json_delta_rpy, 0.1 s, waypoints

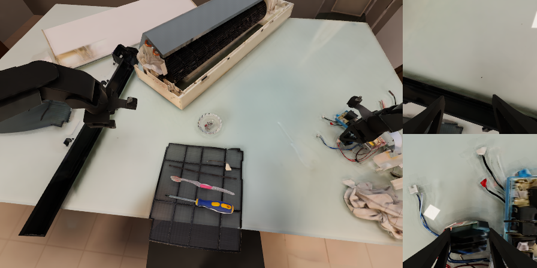R 534 -493 36, 20 13 -97, 53 -85 -1, 47. L 544 305 116, 22 1 -98, -97 -5 -22, 60. Base. Camera 216 27 582, 50 0 -87, 0 -100 0

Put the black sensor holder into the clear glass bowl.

{"right": {"position": {"x": 4.0, "y": 17.8, "z": 9.5}, "rotation": {"roll": 1.7, "pitch": -3.1, "yaw": 0.4}, "grip": 0.41}, "left": {"position": {"x": 0.2, "y": -0.2, "z": 0.2}, "rotation": {"roll": -0.3, "pitch": -0.8, "yaw": 0.2}}, "base": {"forward": -0.2, "left": 0.0, "turn_left": 0.0}}
